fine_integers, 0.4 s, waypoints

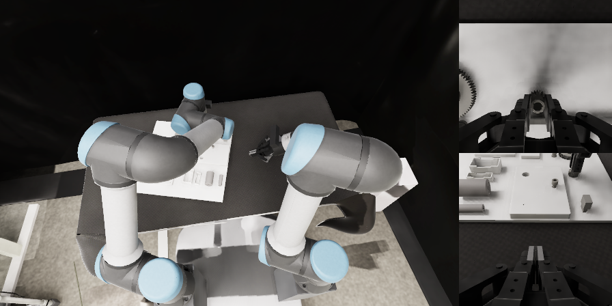R 479 -103 70, 18 77 -62, 98 -22 0, 1. L 620 118 41, 0 0 -100, -23 -97 0, 14. Camera -118 43 1085, 51 -3 -86, -10 -99 -2
47875,-10289,7016,-18921,-15142,-9233,117,61995,11784,4124,-31209,3601,-70,1442

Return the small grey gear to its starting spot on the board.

47860,-10311,7033,-18901,-15218,-9099,0,61995,11784,4124,-31193,3577,-260,2523
